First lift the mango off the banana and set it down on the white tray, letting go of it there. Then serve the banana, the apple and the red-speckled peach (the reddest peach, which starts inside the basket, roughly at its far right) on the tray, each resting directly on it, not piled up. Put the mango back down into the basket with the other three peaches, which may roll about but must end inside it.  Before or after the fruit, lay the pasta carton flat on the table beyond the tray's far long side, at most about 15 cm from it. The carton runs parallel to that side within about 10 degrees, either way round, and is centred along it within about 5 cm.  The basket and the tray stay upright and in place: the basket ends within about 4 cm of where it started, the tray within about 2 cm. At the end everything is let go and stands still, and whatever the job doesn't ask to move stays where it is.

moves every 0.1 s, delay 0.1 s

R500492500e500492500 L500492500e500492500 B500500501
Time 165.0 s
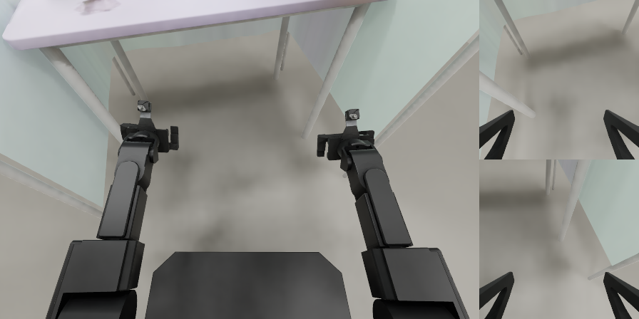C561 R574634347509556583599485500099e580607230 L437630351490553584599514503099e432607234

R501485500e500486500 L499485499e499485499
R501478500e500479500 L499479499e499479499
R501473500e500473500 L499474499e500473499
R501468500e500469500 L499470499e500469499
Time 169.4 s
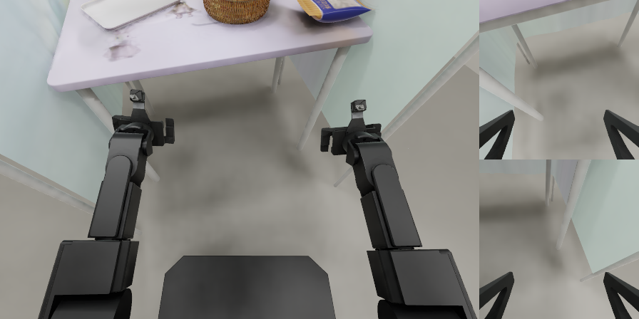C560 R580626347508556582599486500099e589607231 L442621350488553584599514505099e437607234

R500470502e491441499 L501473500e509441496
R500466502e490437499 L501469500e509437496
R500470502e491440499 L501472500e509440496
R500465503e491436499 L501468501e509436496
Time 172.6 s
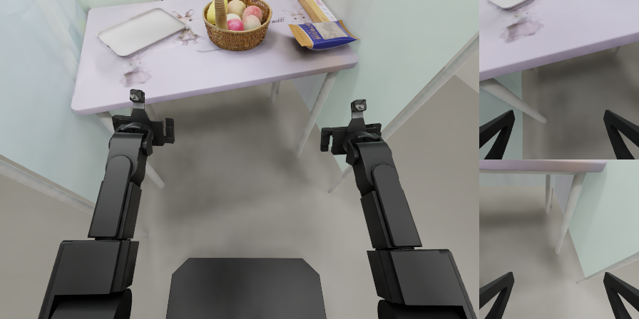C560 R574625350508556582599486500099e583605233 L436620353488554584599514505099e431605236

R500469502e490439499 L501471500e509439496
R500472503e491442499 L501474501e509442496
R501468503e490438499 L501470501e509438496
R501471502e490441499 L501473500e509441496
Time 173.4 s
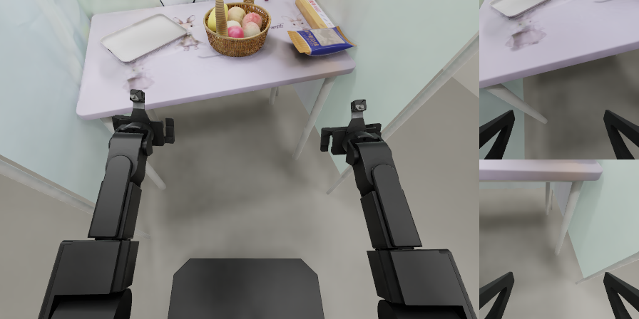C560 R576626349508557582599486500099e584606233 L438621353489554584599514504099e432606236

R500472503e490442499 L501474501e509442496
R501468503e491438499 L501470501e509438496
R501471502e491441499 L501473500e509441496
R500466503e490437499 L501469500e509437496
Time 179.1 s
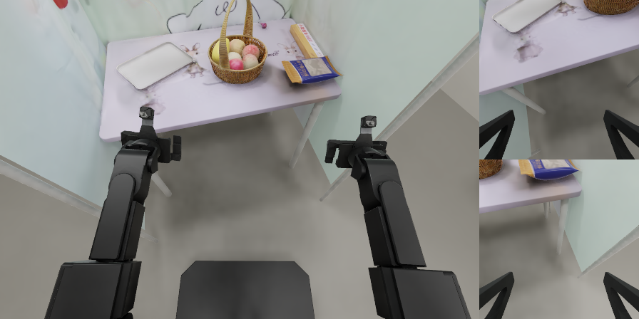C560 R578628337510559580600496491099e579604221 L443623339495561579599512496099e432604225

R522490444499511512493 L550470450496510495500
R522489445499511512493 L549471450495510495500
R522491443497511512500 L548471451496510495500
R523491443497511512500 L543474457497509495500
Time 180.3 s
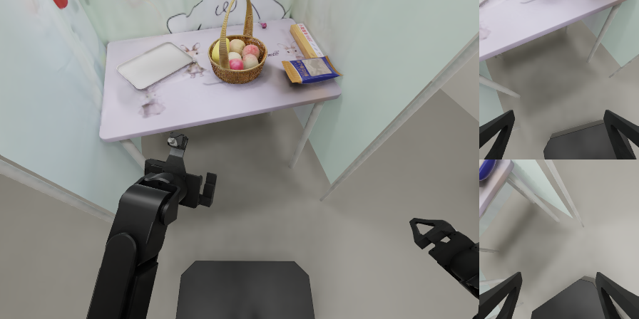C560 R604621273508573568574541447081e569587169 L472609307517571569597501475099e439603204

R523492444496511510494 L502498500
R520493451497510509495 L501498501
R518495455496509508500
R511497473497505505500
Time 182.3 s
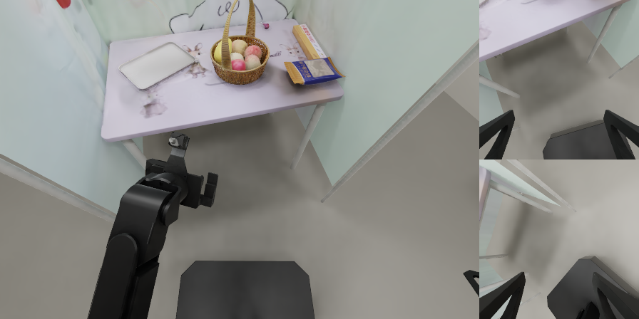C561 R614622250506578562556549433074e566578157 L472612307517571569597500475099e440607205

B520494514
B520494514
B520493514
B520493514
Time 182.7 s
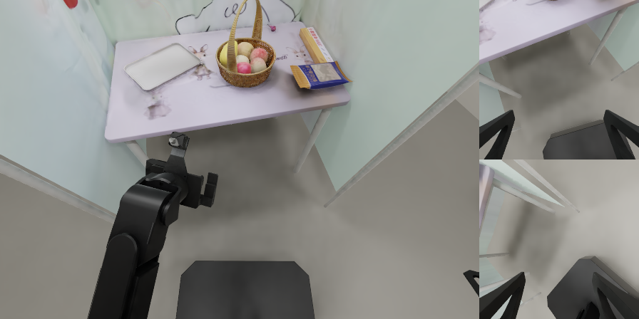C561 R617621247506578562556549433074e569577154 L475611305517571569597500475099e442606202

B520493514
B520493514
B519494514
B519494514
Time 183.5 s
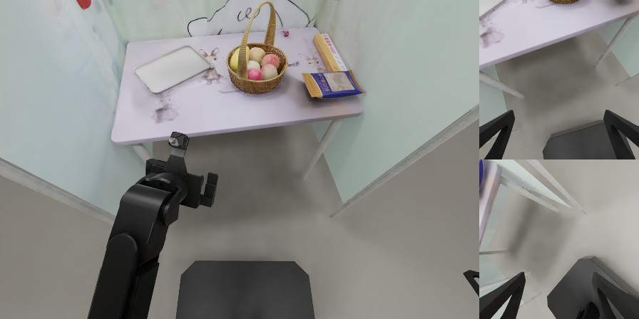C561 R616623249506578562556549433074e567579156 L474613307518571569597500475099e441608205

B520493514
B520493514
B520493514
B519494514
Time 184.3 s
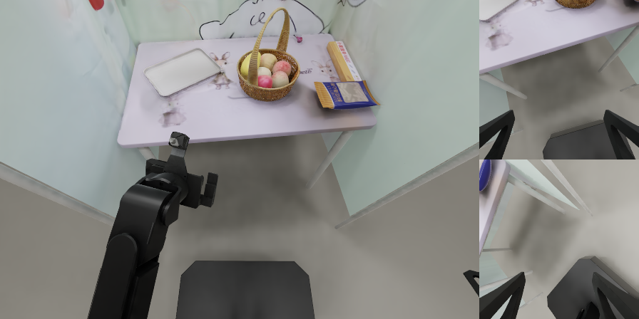C560 R613620245506578562556549433074e564576152 L472610303518571568597500475099e438605201

B520493514
B520493514
B520493514
B519493514
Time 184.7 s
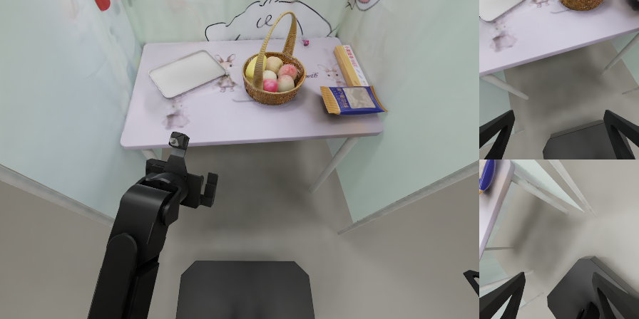C560 R617621251506578562556549433074e569578157 L475611308517571569597500475099e443606205

B519493514
B519494514
B519494514
B520494514
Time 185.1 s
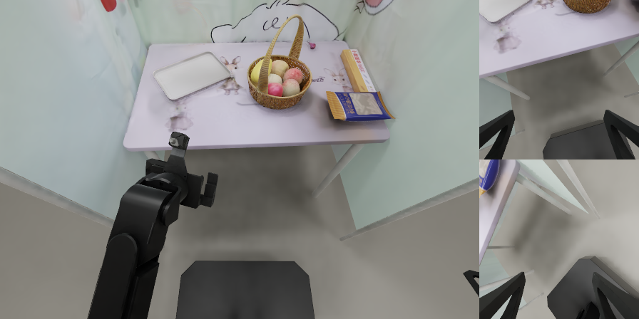C560 R613621250506578562556549433074e565577157 L471611307517571569597500475099e439606205

B520493514
B520493514
B520493514
B519493514
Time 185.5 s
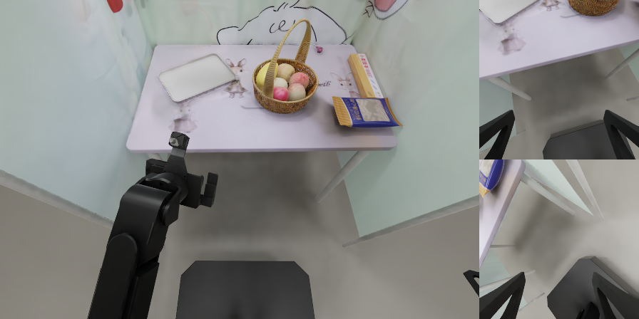C560 R616625253506578562556549433074e568581160 L474615310517571569597500475099e442610208

B519493514
B519493514
B519493514
B519493514
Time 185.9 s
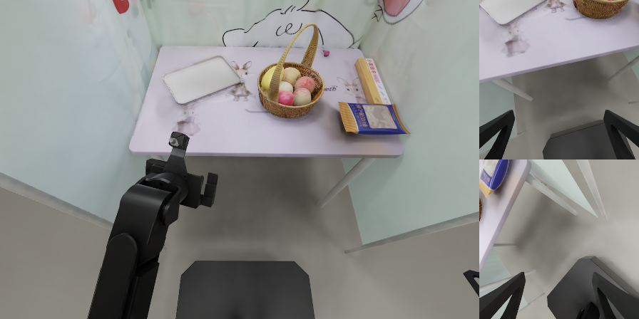C560 R620624247506578562556549433074e571581154 L478614305517571569597500475099e445609202

B519494514
B519494514
B519494514
B520494514
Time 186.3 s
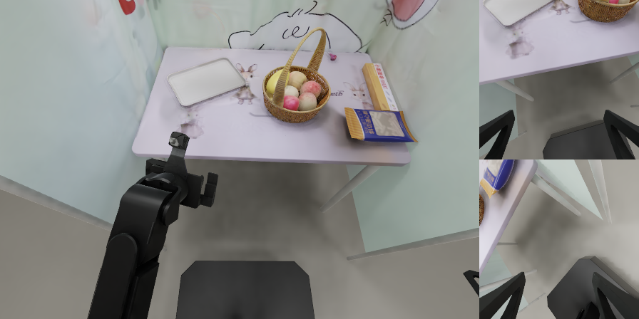C561 R619623245508578562554549432074e568580154 L479613307519571568596500473099e443608205

B520494514
B520494514
B520494514
B520494514
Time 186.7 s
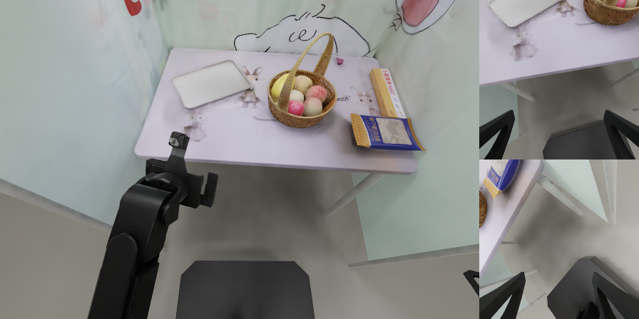C561 R615623250505578562557549434074e568580156 L473613305517571569597500476099e441608203

B519494514
B520494514
B520495514
B520495514
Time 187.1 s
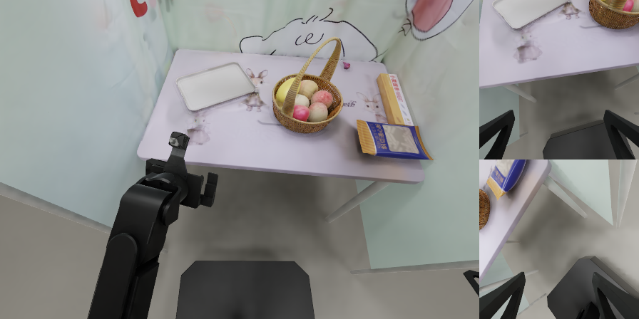C560 R614622249506578562556549433074e566579156 L473612306517571569597500475099e439607204

B520495514
B520496514
B520496514
B520496514
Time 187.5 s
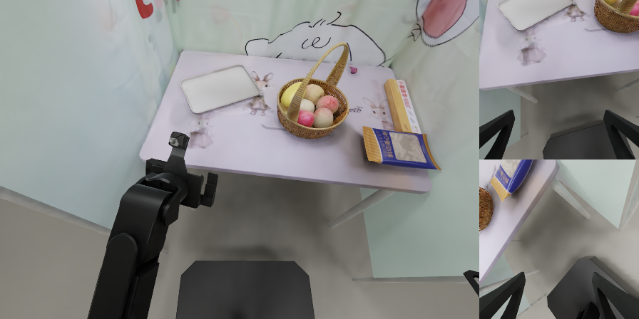C561 R615622250505578562557549434074e567579157 L472612306517571569597500476099e441607204

B520496515
B520496514
B520496514
B520496514
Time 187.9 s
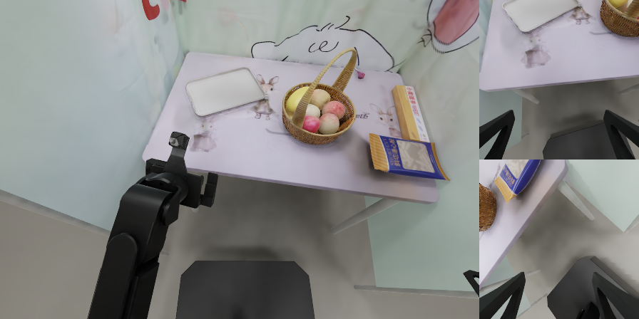C560 R614621251506578562556549433074e566578158 L472611308517571569597500475099e439606206

B520495514
B520495514
B520495514
B520496514
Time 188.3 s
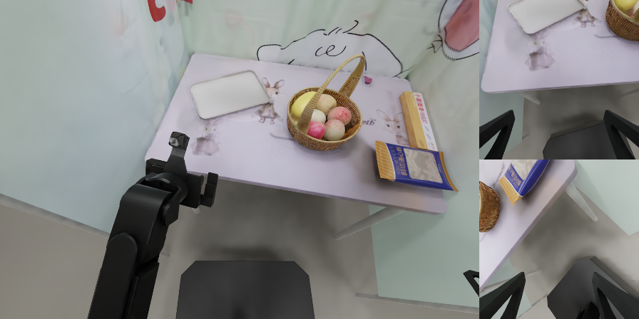C559 R615621250506578562556549433074e567577157 L473611307517571569597500476099e441606205

B520496514
B520496514
B520496514
B520496514
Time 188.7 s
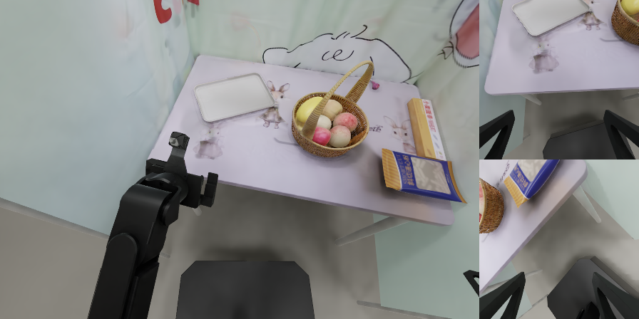C561 R615622247507578562555549432074e565579155 L473612306518571568597500474099e439607205

B521496514
B521496514
B521496514
B520495514
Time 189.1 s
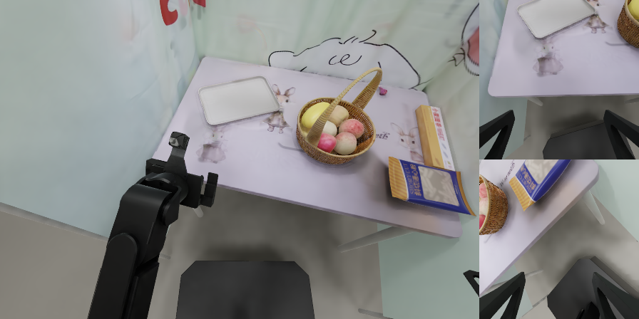C560 R616621249506578562556549433074e568577156 L474611306517571569597500475099e441606204

B520495514
B520495514
B520496515
B520496514
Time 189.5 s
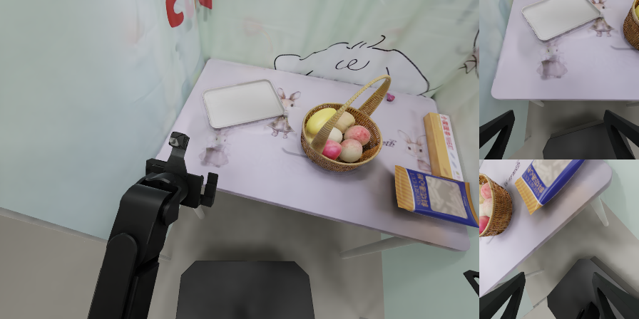C561 R613624245506578562556549433074e565580152 L471614302517571569597500476099e439609199

B520496514
B520496514
B520496514
B521495514
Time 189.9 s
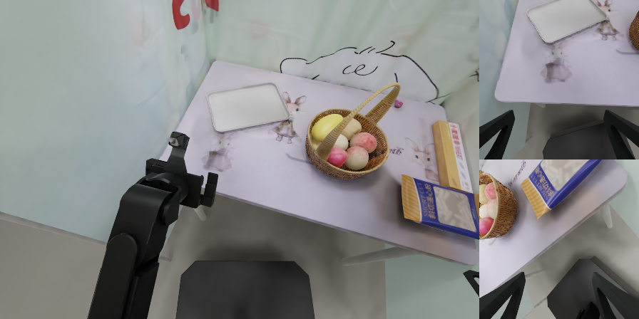C560 R616621249506578562556549433074e567578156 L474612306517571569597500475099e441607204

B521495515
B521495514
B521495514
B520496514
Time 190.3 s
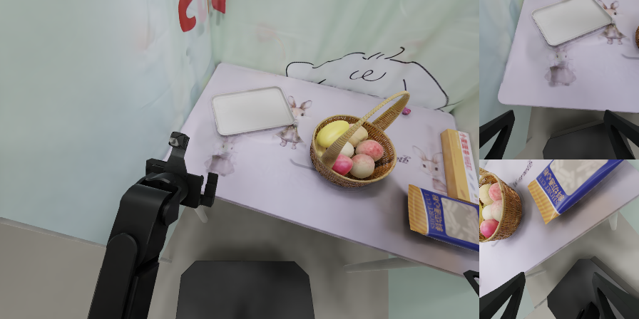C560 R615616246507578562555549432074e565572154 L474606306518571568596500474099e440601204

B520496514
B520496514
B520496514
B520495514
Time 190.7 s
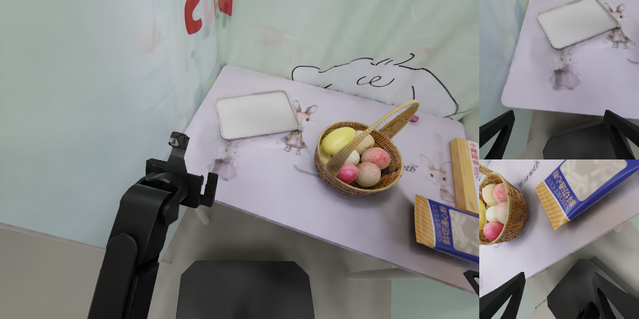C561 R614623248506578562556549433074e566580154 L472613305517571569597500475099e440608203

B520495514
B520495514
B521496514
B521496514
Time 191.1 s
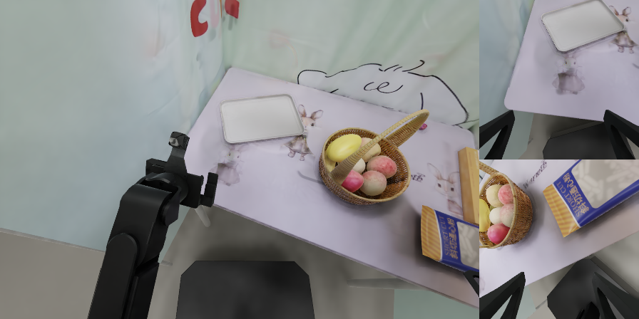C560 R614622248506578562556549433074e565578155 L472612306517571569597500475099e439607204

B521496515
B521495514
B520495514
B520495514
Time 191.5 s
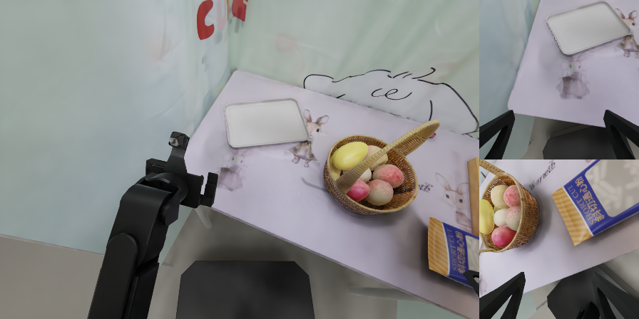C560 R615622247506578562556549433074e567579154 L473612304517571569597500476099e441607202

B520495514
B520496514
B521496514
B521496514
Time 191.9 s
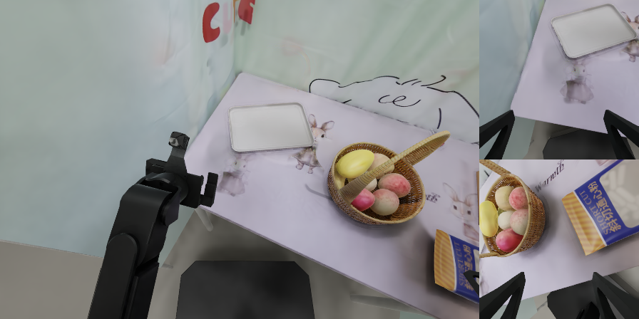C561 R617623249506578562556549433074e568580156 L475613307517571569597500475099e442608204

B521495514
B521495514
B520495514
B520495514
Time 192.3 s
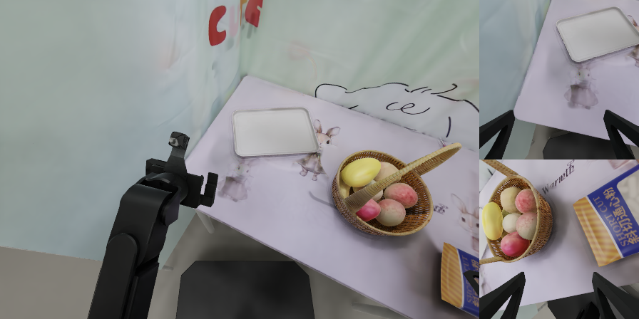C560 R614620252506578562557549434074e566577158 L471610308517571569597500476099e439605206

B520495514
B520496514
B520496514
B521496514
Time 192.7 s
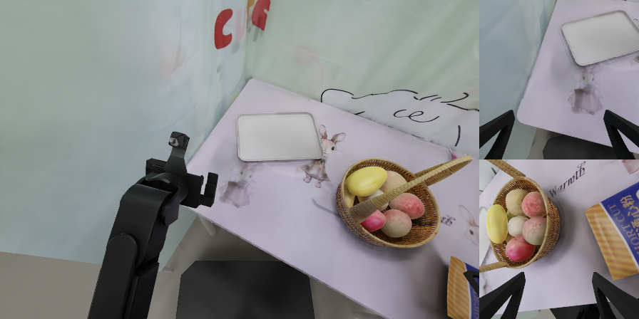C561 R614625251505578562557549434074e566582157 L471615306517571569597500476099e440610204

B521495514
B521495514
B521495514
B520495514
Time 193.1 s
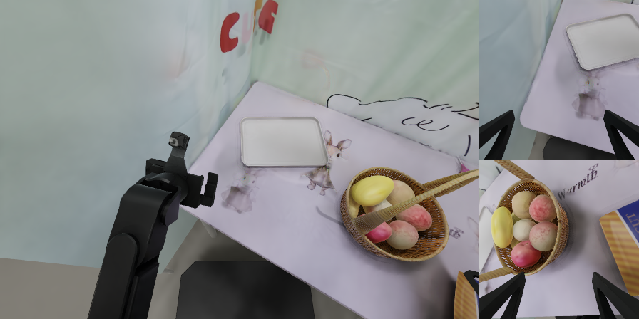C560 R614623247506578562556549433074e565580154 L472614305518571569597500475099e439609203

B515496510
B511498506
B506499503
hold
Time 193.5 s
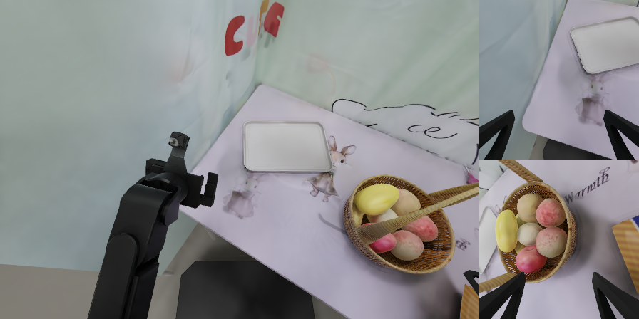C560 R617622249505578562557549434074e569579156 L474612305517571569597500476099e442607203

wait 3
R497500510502499500500
R494502520503499500500
R490504535506499501500
R487505545508498501500
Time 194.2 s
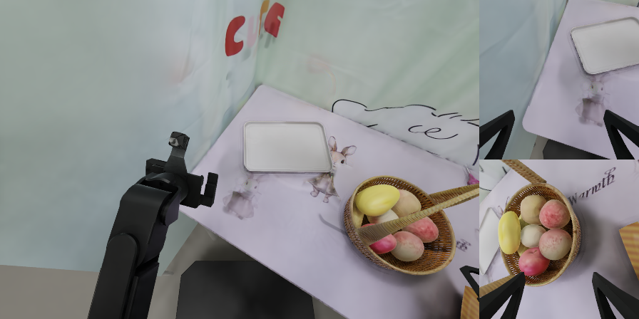C560 R614617257506576565556552435074e568578162 L474607308517571569597500475099e441602206

R483508554508498502500
R481511559509498503500
R479512559509497503500
R481515550506498502500
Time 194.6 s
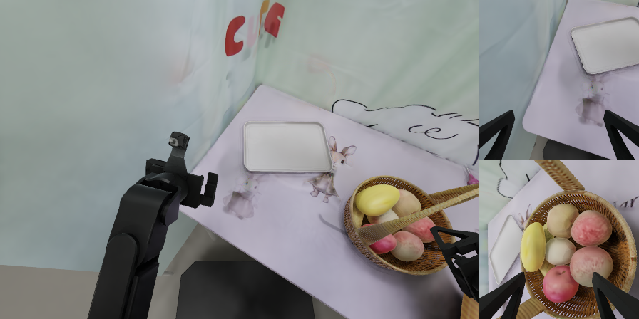C560 R609619275503568573556559443074e568587172 L474607308517571569597500475099e441602206

R483517536503498502500
R483517529502498502500
R489513515
R493507506e502501504
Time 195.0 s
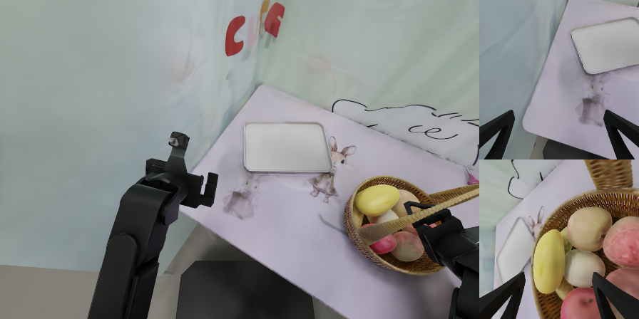C560 R604624289501564577557563447074e568594182 L474607308517571569597500475099e441602206

R497503500e503498499
R497502500
R498502499
R499502499
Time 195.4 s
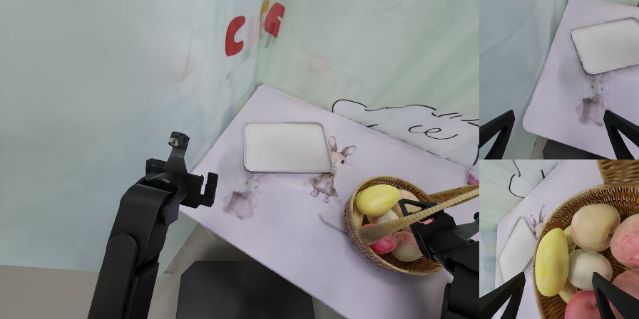C560 R602625290500563577557564448074e568594183 L474607308517571569597500475099e441602206

R499502499
hold
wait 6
R495505510499499500500
R489511520
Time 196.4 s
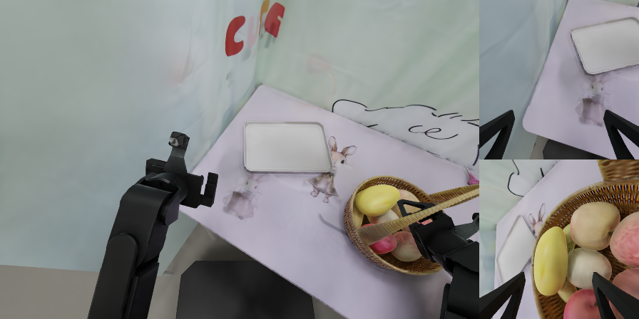C560 R602627290499564576557563447074e569595185 L474607308517571569597500475099e441602206

R488512529499498498500
R488507536499498498500
R493507529
R497507524499499499500
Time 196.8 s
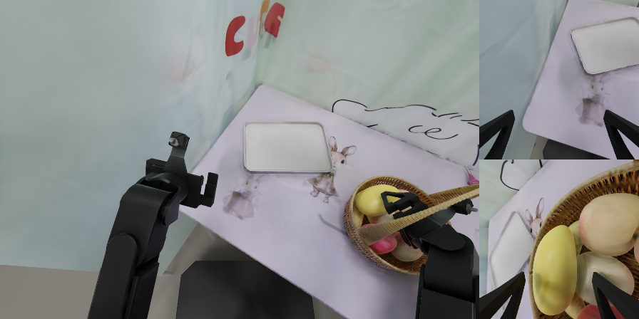C560 R597632300499567575559561447074e569598191 L474607308517571569597500475099e441602206

R501508516
R499506516
R499504510
R499502505
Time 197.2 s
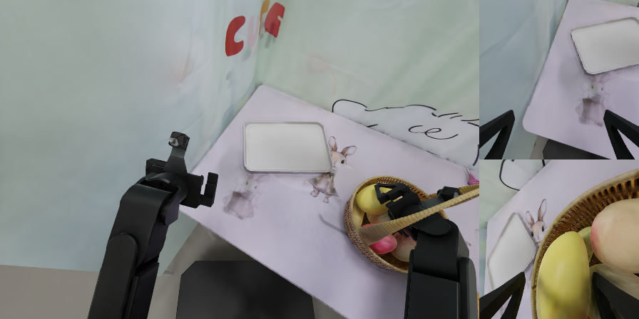C560 R597634305500567574560560446073e570599196 L474607308517571569597500475099e441602206

R499501503500500500465
R499501503500500500465
R499499503500500500479
R499498503500500500488
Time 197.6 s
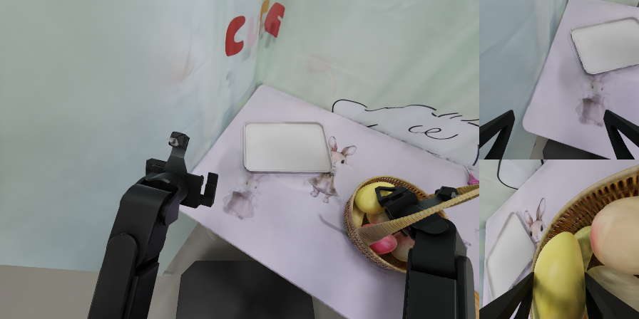C560 R597635304499568574559560446051e570600196 L474607308517571569597500475099e441602206

R499498503500500500488
R500498503501500500488
R502494497501501501490
R503491491500501503490
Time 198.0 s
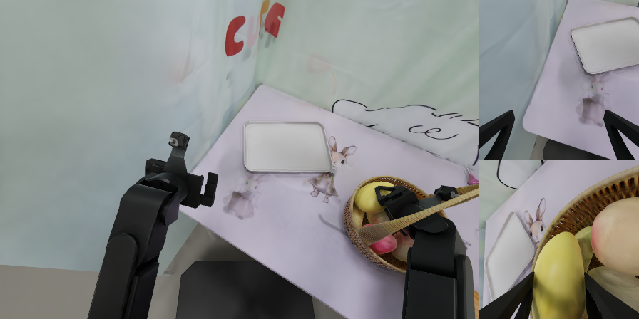C560 R597635305499568574559559446051e570600197 L474607308517571569597500475099e441602206

R505486484500501504490
R509483480500502504490
R510481475499502503490
R510480475499501504490
